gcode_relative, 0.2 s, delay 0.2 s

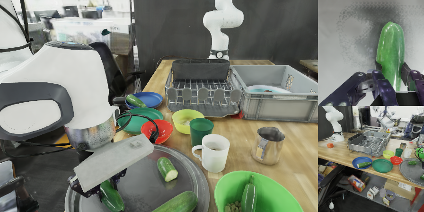R 365 -35 25, -1 0 -100, -100 -1 1, 32. Camera 291 -353 408, 54 70 -46, 77 -63 -5

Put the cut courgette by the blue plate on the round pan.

G91 G1 X0.0 Y0.0 Z-0.3 A0.0 B0.0 C0.0 S10.4
